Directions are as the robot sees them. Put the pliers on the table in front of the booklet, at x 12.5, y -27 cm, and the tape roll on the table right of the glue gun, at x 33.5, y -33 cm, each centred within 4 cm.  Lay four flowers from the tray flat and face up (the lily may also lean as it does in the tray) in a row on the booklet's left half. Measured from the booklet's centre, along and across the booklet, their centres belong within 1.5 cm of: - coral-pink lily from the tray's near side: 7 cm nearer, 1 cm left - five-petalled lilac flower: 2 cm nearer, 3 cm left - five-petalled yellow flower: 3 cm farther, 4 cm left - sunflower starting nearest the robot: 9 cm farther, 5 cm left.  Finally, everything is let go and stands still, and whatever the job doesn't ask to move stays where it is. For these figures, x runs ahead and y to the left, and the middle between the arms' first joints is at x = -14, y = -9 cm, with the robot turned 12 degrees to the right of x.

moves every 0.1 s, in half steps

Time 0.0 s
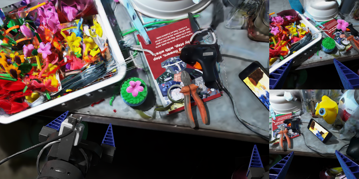C580 R586725256501558581600501498104e583661139 L476726272523558578596499472104e446663157

R481506512490494501460
R463512527480488501460
R438510550470480502469
R423514560462476503488
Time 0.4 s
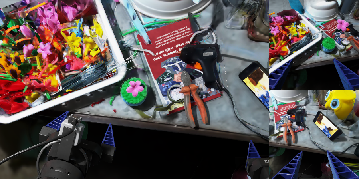C580 R577730261494574567600502508060e587673152 L476726272523558578596499472104e446663157

R414510571460474503500e542606686
R414514569460474503500e536578705
R420520567460472501500
R423526562458474501500
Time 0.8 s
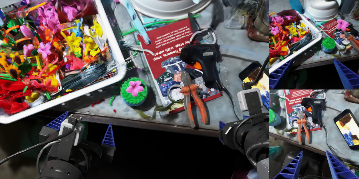C580 R559734274481590538596509525058e591687190 L476726272523558578596499472104e446663157

R425536564474484501500e492496646
R430546567490494501500e495486601
R444552549496496499500
R451546542
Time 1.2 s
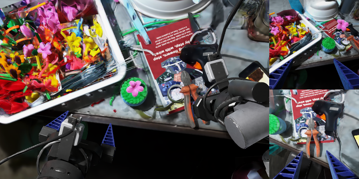C580 R546743286479593530595512529058e588686211 L476726272523558578596499472104e446663157

R474528521e498492531
R493508505e512492517
hold
hold
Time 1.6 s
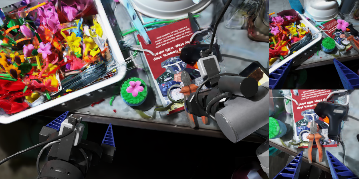C580 R544745288479593530595512529058e588685215 L476726272523558578596499472104e446663157

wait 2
R495526507
R490550513
R486560514498498498500e503492524
R486560514e506488530
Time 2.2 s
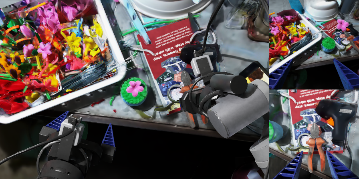C580 R541755291479593530595512529058e587685217 L476726272523558578596499472104e446663157

R496548513
R495536507
R493516505
R496504500e509496507
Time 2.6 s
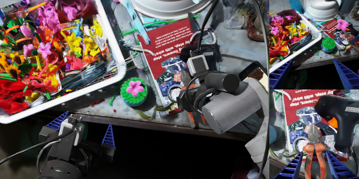C580 R540761292479593529595512529058e586684220 L476726272523558578596499472104e446663157

Re511496507
hold
hold
hold
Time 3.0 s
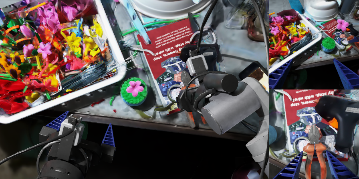C580 R540761292479593529595512529058e587683221 L476726272523558578596499472104e446663157

R500500500500500500460
R500500500500500500460
R500500500500500500460
R500500500500500500462
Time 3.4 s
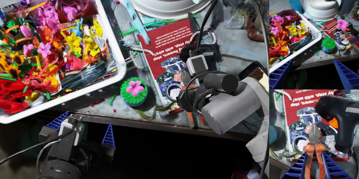C580 R540761292479593529595512529039e588683221 L476726272523558578596499472104e446663157

R500500500500500500462
R500500500500500500462
R501458496
R505416489
R498438498
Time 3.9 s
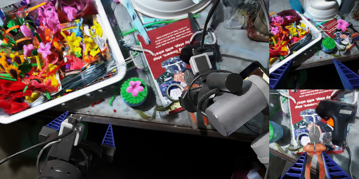C580 R541751291480594529595512529039e590683221 L476726272523558578596499472104e446663157

R496480502e512496502
Re510496503
hold
hold
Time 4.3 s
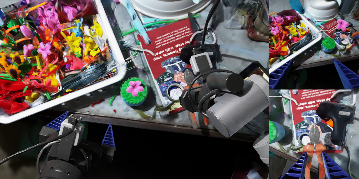C580 R541750291480594529595512529039e591682221 L476726272523558578596499472104e446663157

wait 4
R507500493502486498490
R514500484501472496490
R525504475499458492490
R528504468501448490490
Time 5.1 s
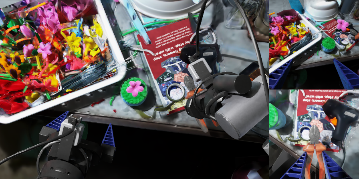C580 R544750287476594524585508553039e597680221 L476726272523558578596499472104e446663157

R532502470501446490490
R530502468501444490490
R532502470502444488490
R530504466500444488490
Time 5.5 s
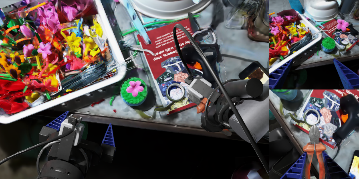C580 R550751280476596514555502583039e605676222 L476726272523558578596499472104e446663157

R528506468501444490490
R529508470500444488490
R525518475501450490490
R523524475499452490490
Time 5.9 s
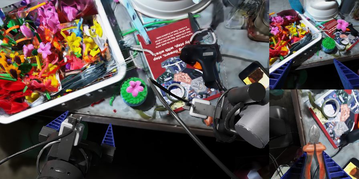C580 R555753274479598506517498598039e610673223 L476726272523558578596499472104e446663157

R522542481499474494490
R515554490
R511550491
R503536494
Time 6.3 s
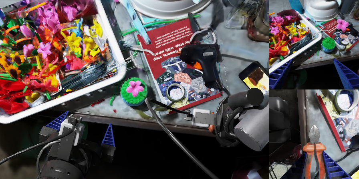C580 R558762272480598504511498599039e610674222 L476726272523558578596499472104e446663157

R502518498
R501508496
R501506496
R504506498
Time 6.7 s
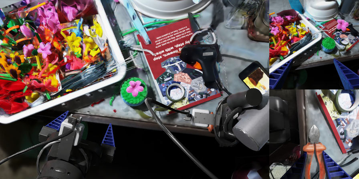C580 R558763273480598505511498599039e609674222 L476726272523558578596499472104e446663157

R504506498
R503504496
R501504496
R502502498
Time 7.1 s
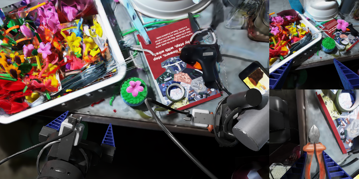C580 R558764273480598505511497599039e609674222 L476726272523558578596499472104e446663157

R502502498
hold
hold
R502500498498500498518
R502498498498500498518
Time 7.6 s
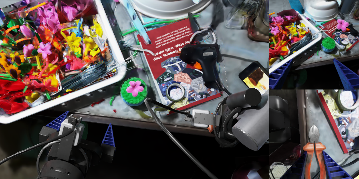C580 R558764272481598503511499599047e609674222 L476726272523558578596499472104e446663157

R500498500500500500514
R497496504
R497496504
R499498504
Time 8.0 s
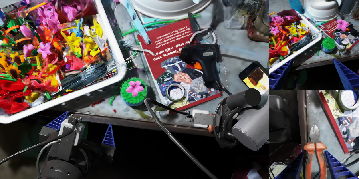C580 R558764272481598504511499599055e609674222 L476726272523558578596499472104e446663157

hold
hold
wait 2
R500472500
R500442500
